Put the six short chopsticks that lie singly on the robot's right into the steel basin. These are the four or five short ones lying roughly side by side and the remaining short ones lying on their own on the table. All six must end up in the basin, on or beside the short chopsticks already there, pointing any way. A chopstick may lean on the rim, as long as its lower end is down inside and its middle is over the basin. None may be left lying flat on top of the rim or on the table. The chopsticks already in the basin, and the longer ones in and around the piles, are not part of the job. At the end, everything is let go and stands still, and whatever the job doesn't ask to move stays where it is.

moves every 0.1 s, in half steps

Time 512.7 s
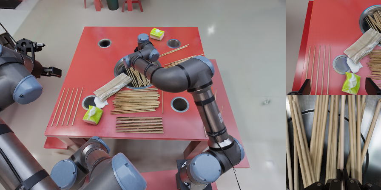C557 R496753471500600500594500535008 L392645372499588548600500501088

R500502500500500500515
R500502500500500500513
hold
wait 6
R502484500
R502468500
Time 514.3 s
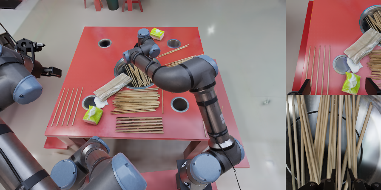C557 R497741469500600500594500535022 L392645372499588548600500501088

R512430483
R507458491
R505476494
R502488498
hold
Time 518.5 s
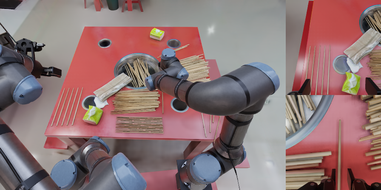C557 R530736417500600501600500495022 L392645372499588548600500501088

R498532500498500500510
R500542498498500500510
R500546498498500500505
R500540498
R500534498
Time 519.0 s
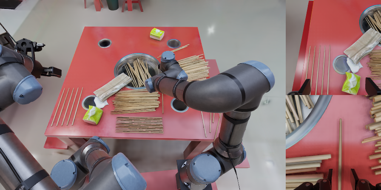C557 R530741417500600500600500495032 L392645372499588548600500501088

R500528498
R500522498
R500520498
R500518498
R500516498
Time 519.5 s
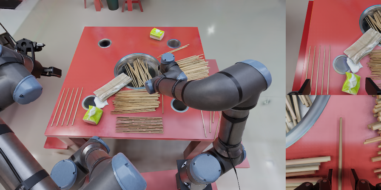C557 R530744417500600500600500495032 L392645372499588548600500501088

R500514498
R500514498
R500510498500500500468
R500508498500500500468
R500506498500500500468
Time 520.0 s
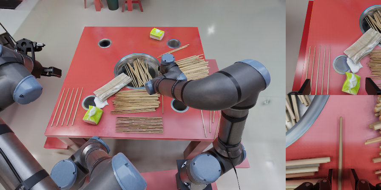C557 R530745417500600500600500495028 L392645372499588548600500501088

R500506500
R500504500500500500476
R500504500498500500490
R500504500498500500494
R500504498498500500494
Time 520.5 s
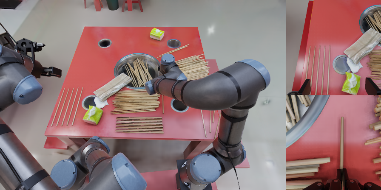C557 R530746417500600500600500495006 L392645372499588548600500501088

R500504498498500500494
R500504498
R500504498
R500504498
R500504498
R500494498
R500482498
R500458498
R500436498
R493412507
R489398513
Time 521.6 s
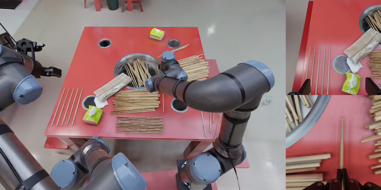C557 R530739417500600499600500495006 L392645372499588548600500501088

R489416513
R489440509
R491464505
R496480504
R496488502
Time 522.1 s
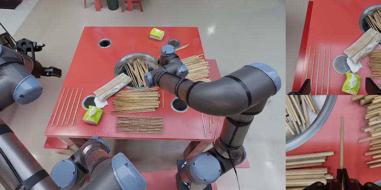C557 R529731418500600499600500495006 L392645372499588548600500501088

R498492502
R498494500
hold
hold
hold
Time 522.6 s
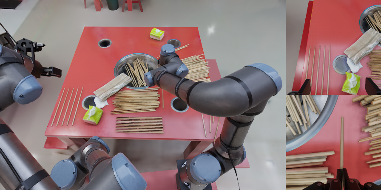C557 R529730418500600500600500495006 L392645372499588548600500501088

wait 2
R495502508
R483500529500496500494
R464498559500492500494
R443496595500486500494
R421498629500480500494
R402500657500474500494
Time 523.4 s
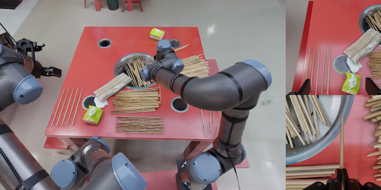C557 R522729428500600500600500500006 L392645372499588548600500501088

R386508680500470500494
R377516691500468500494
R373526695500466500494
R373536689500466498494
R379546675500466498494
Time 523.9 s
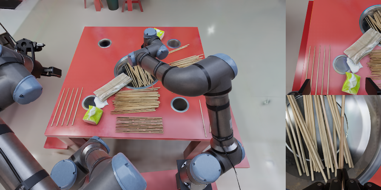C557 R504731456500600500599500516006 L392645372499588548600500501088

R386552658500466498494
R400556637500468500494
R415554614498472500494
R433550588498478500494
R452540562498484500494
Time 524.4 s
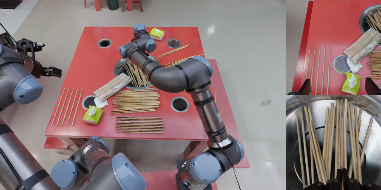C557 R490738477500600500595500531006 L392645372499588548600500501088

R470528537500490500494
R482520520500494500494
R491512511
R495508506
R498506502
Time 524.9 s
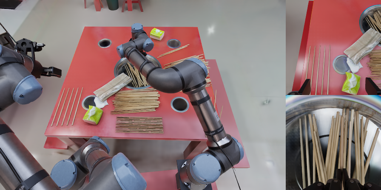C557 R487740480500600500594500535006 L392645372499588548600500501088

R500506500
R500506500
R502504500
hold
hold
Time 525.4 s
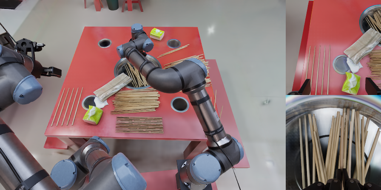C557 R486741480500600500594500535006 L392645372499588548600500501088

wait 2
R500512500
R500524500
R500536500
R500544500
R500548500
R500544500
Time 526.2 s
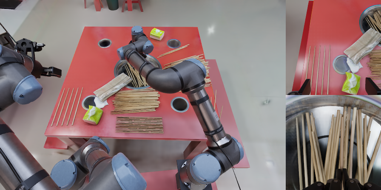C557 R486746480500600500594500535006 L392645372499588548600500501088

R500540500
R500536500
R500530500
R500526498
R500520498
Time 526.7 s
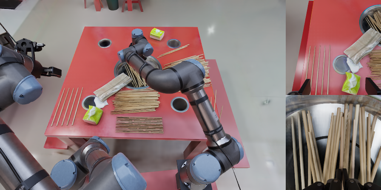C557 R486751480500600500594500535006 L392645372499588548600500501088

R500516498
R500510500500500500521
R500508500500500500521
R500504500500500500521
R500504500500500500521
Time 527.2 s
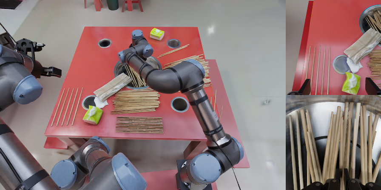C557 R486752480500600500594500535017 L392645372499588548600500501088

R500502500500500500517
hold
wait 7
R500484500
R500468500
R502438498500500500540
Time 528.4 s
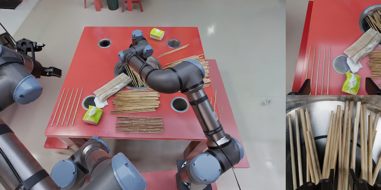C557 R487752480500600500594500535027 L392645372499588548600500501088

R502408496500500500540
R511388489500500500540
R518380480500500500540
R516404481502500500536
R513432485502500500522
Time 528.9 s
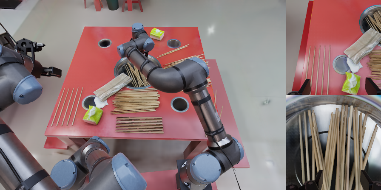C557 R488738478500600500594500535065 L392645372499588548600500501088

R509460491500500500508
R504478496
R502486498
R502490500
R500494502
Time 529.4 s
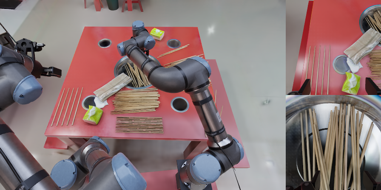C557 R489734477500600499594500535070 L392645372499588548600500501088

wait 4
R500504500
R500504500
R500504500
R500504500
R500504500
hold
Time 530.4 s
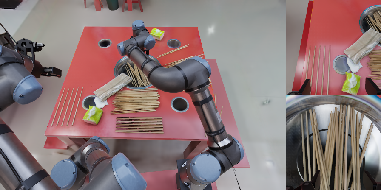C557 R489734477500600500594500535070 L392645372499588548600500501088

hold
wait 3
R504496496
R521490492500502500500
R546480484500504500500
R577466475502508500500
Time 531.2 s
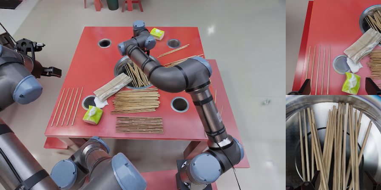C557 R491734477500600499594500534070 L392645372499588548600500501088

R610454462502510500500
R642444445502514500500
R670438426502516500500
R694434402500520500500
R715436376500522500500
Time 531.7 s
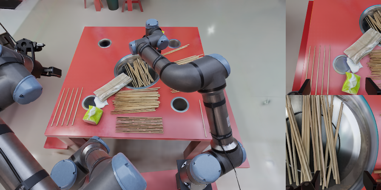C557 R513726468500600500596500527070 L392645372499588548600500501088

R669450396500518500500
R679456375500518500500
R687462351502520500500
R707468315502522500500
R665476347502518500500
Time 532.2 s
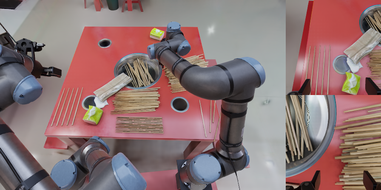C557 R542719448500600500599500517070 L392645372499588548600500501088

R672484322502520500500
R672496298500520500500
R635500334500516500500
R641510307500518500500
R641522285500520500500
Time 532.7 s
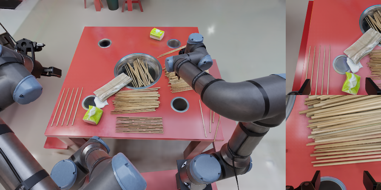C557 R565719421500600500600500507070 L392645372499588548600500501088

R611520326500516500500
R614530302502518500500
R609542287502518500500
R609554267502520500500
R582546313500516500500
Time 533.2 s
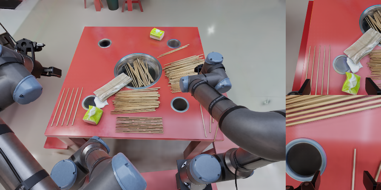C557 R583723390500600500600500498070 L392645372499588548600500501088

R574552312500516500500
R564556319500514500500
R557560321500514500500
R550558334502514500500
R540552359502512500500
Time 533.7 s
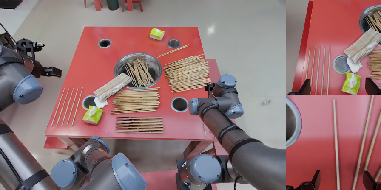C557 R593732363500600500599500490070 L392645372499588548600500501088

R526540394502508500500
R517526431
R508516461
R504508480
R501504490
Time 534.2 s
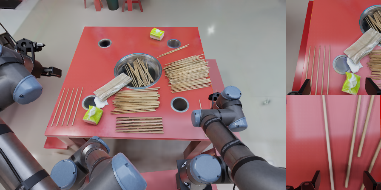C557 R595736353500600500599500487070 L392645372499588548600500501088

R501502494
hold
hold
hold
hold
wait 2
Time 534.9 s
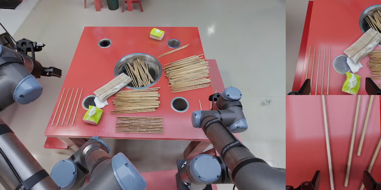C557 R595736352500600500599500487070 L392645372499588548600500501088

R497504512500498500460
R494508524498498500460
R491512533498496500460
R488514543500494500490
R488514545500492500467
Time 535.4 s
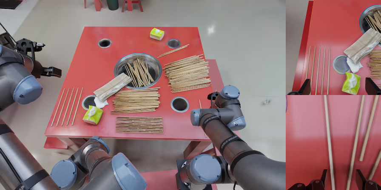C557 R594737355500600500599500488042 L392645372499588548600500501088

R487516547500492500482
R487516547500492500500
R485516547500492500500
R488512537
R489514535
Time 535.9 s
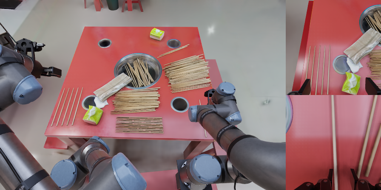C557 R593739362500600500600500492030 L392645372499588548600500501088

R489516535500494500500
R488518539500494500500
R488520541500492500500
R488520539500494500500
R491520529
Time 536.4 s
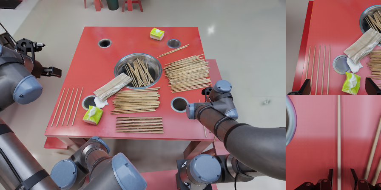C557 R591742367500600500600500495030 L392645372499588548600500501088

R494520520
R497516512
R497514508
R498512504
R498512502
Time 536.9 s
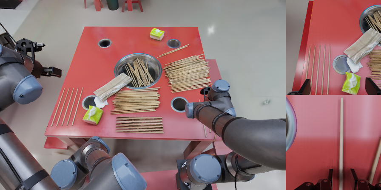C557 R591744369500600500600500496030 L392645372499588548600500501088

R498512500
R500512500
R500508500500500500470
R500506500500500500470
R500504500500500500470
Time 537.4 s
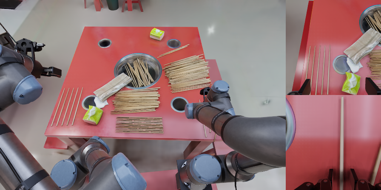C557 R591746369500600500600500496027 L392645372499588548600500501088

hold
R500502500498500500477
R500502500498500500492
R500502500498500500494
R500502500500500500494
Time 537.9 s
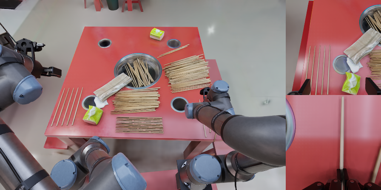C557 R591746369500600500600500496007 L392645372499588548600500501088

R500502500500500500494
R500500498
hold
R500500500
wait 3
R500490500
R500478500
R500454500
R500432502
R493412507
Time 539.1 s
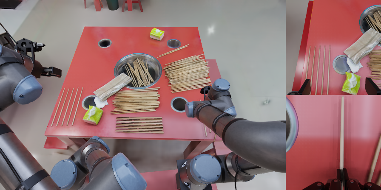C557 R591742369500600500600500496007 L392645372499588548600500501088

R489398513
R489418511
R491440509
R493464505
R496480504
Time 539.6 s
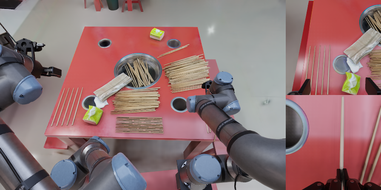C557 R589731370500600500600500496007 L392645372499588548600500501088

R498490502
R498494502
R498496502
hold
hold
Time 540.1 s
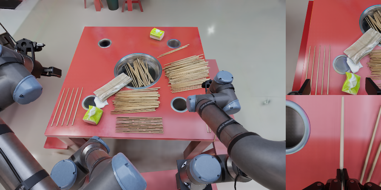C557 R589730371500600500600500496007 L392645372499588548600500501088

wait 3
R499500506
R492494525500498500494
R480484558500496500494
R465474595500492500494
R447466634498490500494
R427462672498486500494
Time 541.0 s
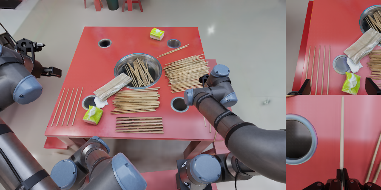C557 R585727381500600500600500499007 L392645372499588548600500501088

R406462704498484500494
R383466730500480500494
R404476682500484500494
R385482692500482500494
R366492702500482500494
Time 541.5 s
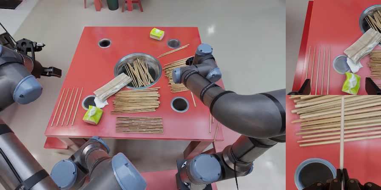C557 R570722411500600500600500508007 L392645372499588548600500501088

R336500723500480500494
R364506678500484500494
R346516684500482500494
R330528683498480500494
R305542688498478500494
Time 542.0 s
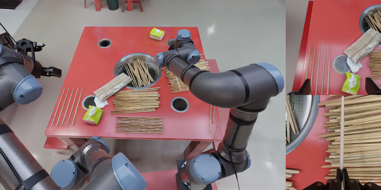C557 R548723441500600500598500517007 L392645372499588548600500501088

R341538647498482500494
R330548640500482500494
R325556628500482500494
R313566625500482500494
R310572614500482500494
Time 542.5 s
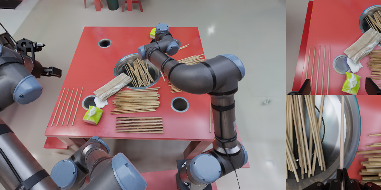C557 R521730463500600500596500527007 L392645372499588548600500501088

R320574597498484500494
R342570577498486500494
R370560558498488500494
R406546539500490500494
R440532522500494500494
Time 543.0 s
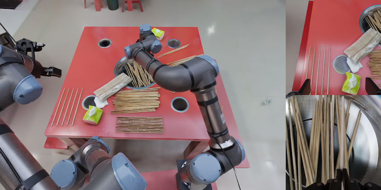C557 R498739474500600500594500534007 L392645372499588548600500501088

R467520511
R483512504
R492508501
R498506500
R500506500
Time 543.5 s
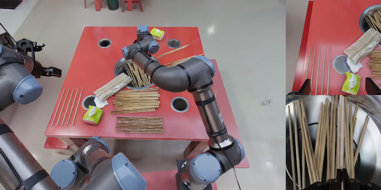C557 R495740475500600500594500535007 L392645372499588548600500501088

R500504500
hold
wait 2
R500512500
R500524500
R500534500
